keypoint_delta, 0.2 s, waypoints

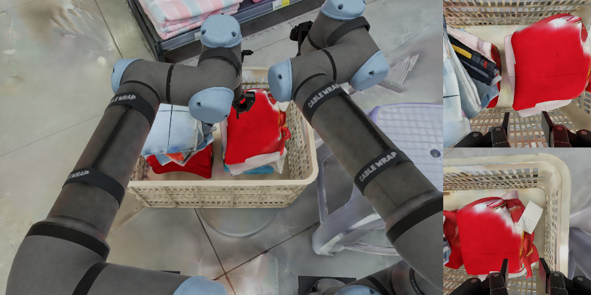R 191 752 493, -14 99 -1, 99 14 1, 42. L 15 751 423, 7 100 -1, 100 -7 0, 42. Camera 1164, -1 92 40, 100 1 0

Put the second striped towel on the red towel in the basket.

R500500500495499500504501500 L441490508501499499510501497
